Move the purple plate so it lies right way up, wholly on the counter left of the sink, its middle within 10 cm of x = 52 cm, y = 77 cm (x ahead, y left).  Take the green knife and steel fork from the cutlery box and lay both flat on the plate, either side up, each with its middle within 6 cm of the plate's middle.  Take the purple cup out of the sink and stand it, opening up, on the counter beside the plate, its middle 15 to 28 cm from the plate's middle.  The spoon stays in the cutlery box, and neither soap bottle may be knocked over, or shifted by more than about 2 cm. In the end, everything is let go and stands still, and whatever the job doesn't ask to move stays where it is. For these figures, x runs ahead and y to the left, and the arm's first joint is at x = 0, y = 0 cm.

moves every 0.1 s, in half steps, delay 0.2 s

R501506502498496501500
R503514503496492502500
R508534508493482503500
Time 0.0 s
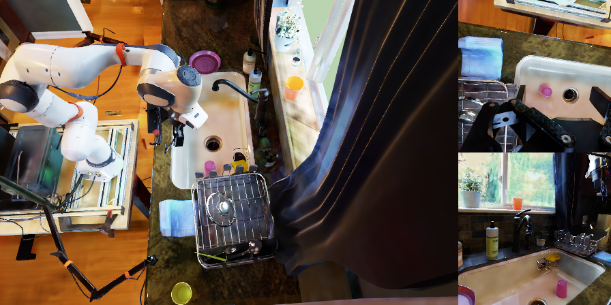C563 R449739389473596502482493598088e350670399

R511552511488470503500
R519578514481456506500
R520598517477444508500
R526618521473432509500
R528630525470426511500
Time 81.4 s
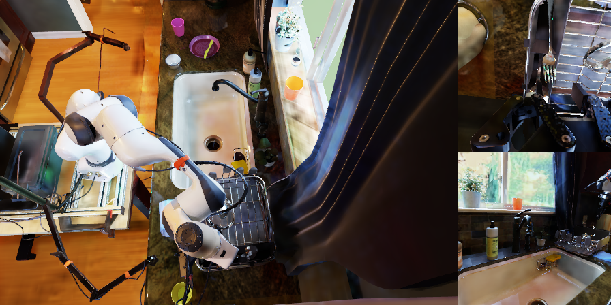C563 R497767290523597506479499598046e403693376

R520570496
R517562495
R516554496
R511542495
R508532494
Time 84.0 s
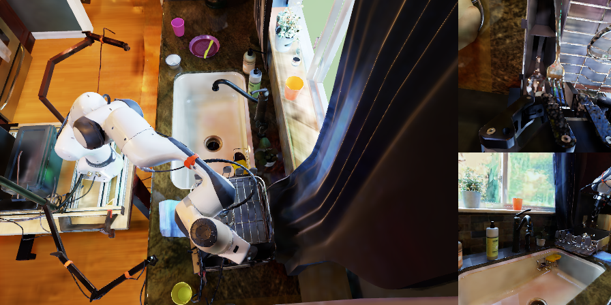C563 R506763293525597505477500597025e405695376

R464392570499506509490
R461422577498506510490
R457448583499506509490
R455470569499506509490
R459484552501506508490
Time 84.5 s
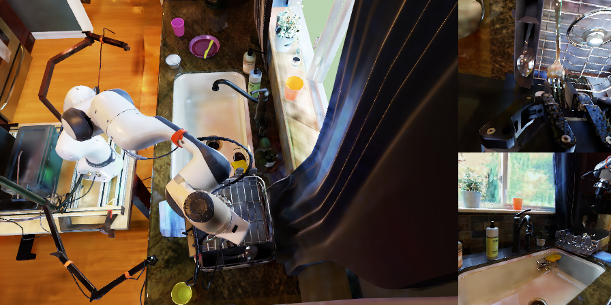C563 R505744303525597505477501597025e400689380

R465490526501506506490
R473494507498506505490
R479496496498508505490
R484494494496508506490
R487492495495506504490
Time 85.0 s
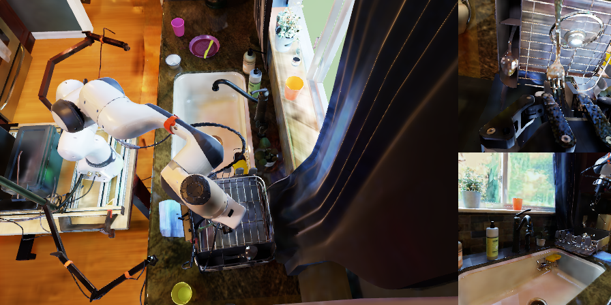C563 R501742312523597507476499597025e394684384

R489490494495506504490
R490490496497506503490
R492492497
R496496500
R496500502
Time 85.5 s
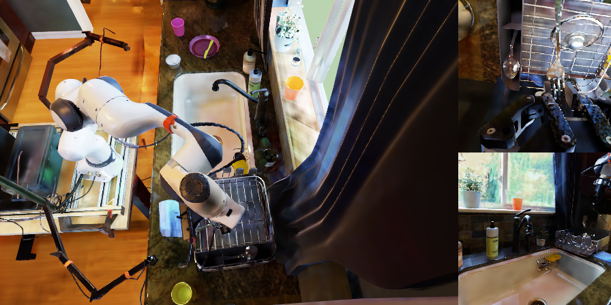C563 R500741311522597505479500598025e393683385

hold
hold
hold
hold
hold
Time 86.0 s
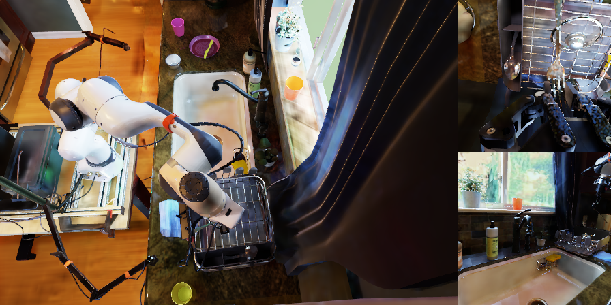C563 R499741311521598504480500598025e393683385

R495502509
R493502518501504502490
R484506544503510503490
R476510567504516505490
R464514600507524506490
R457518623509530505490
R446522649511536506490
R437526668511540506490
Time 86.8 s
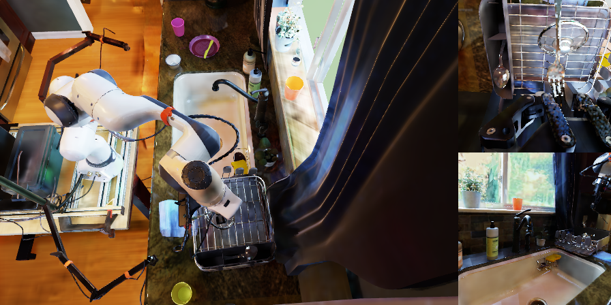C563 R496743321516599505489497599025e387679388

R431528679513544505490
R427528686513546505490
R425528686513546505490
R425526682513546505490
R428526678511546506490
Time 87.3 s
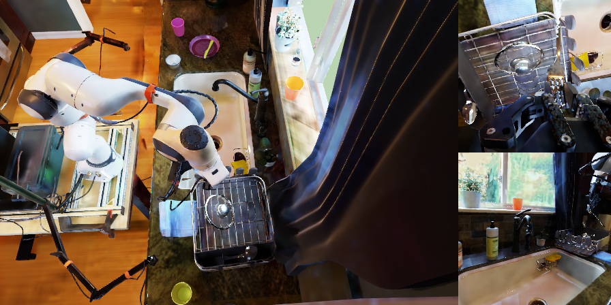C563 R484749356508599509519490598025e367672393

R428526674511548506490
R430528673511548506490
R431528671509550507490
R433528670511550506490
R436526671513550505490
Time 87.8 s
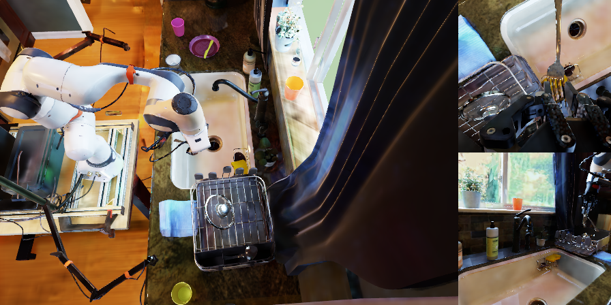C563 R470755391503599514547486587025e350671393

R437526675516550506490
R440526676517550508490
R447528677517550508490
R453530676517550508490
R467534677517548508490
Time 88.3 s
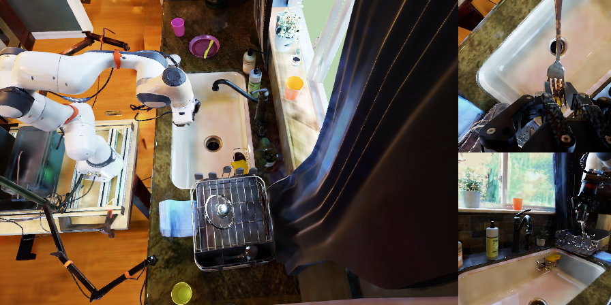C563 R459760421501598518569486571025e341671395

R476538678515546509490
R489542679515542509490
R503548681515540509490
R516554685515540509490
R522560689514538512490
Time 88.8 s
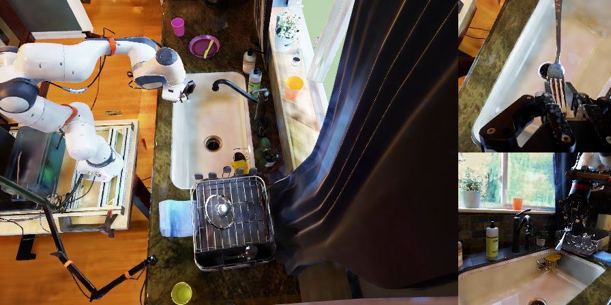C563 R450767454502597524586486550025e340671398

R528560693514538513490
R532558697514538513490
R535558700516538513490
R535558705517538514490
R533560705517536514490
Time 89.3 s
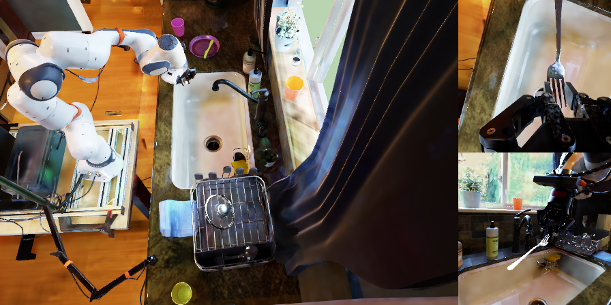C563 R449777487504596528595487530025e354671407

R535562705515536515490
R537564704514536513490
R540564705514538513490
R539568703514536513490
R540570700513534514490
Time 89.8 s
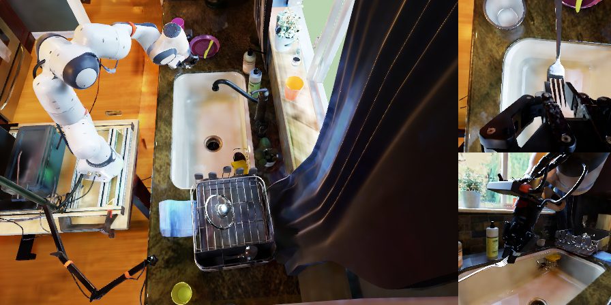C563 R449787521505594534599492509025e374676421

R542576686512530512490
R546582674510528509490
R545584652508522508490
R544584633507518506490
R542574608506514504490
